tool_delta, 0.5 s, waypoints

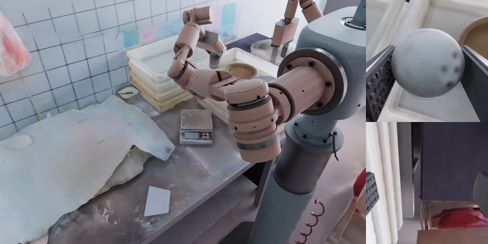R 482 646 1256, -2 100 0, 75 1 66, 82. L 154 592 1194, 42 71 57, 81 0 -59, 49. Camera 898, 0 65 76, 100 0 0

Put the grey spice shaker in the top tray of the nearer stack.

R500500500 L479499520501500500458
